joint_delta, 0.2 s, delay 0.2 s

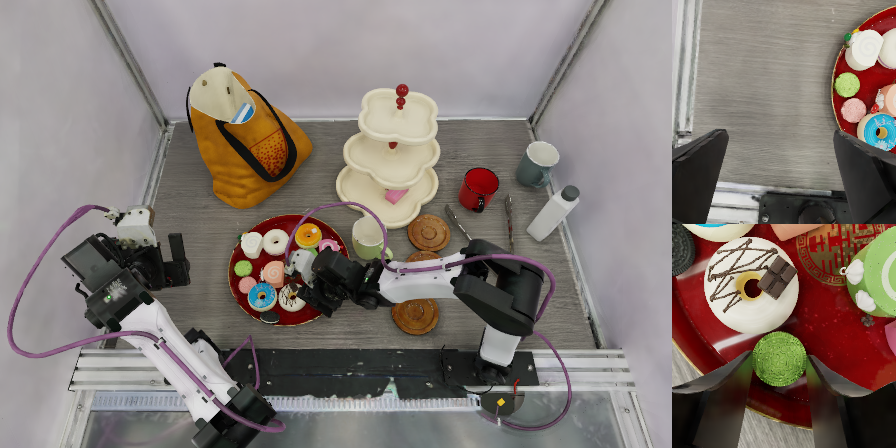R joints 66 101 51 2 -2 -3, 162 74 30, 24 62 -75, 93 -36 0, 42. L joints 47 38 51 -62 31 30, 164 377 211, 76 6 -65, 9 -100 0, 86. Camera -176 13 961, 50 2 -87, 1 -100 -2

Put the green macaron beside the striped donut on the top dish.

R470396595289503505478
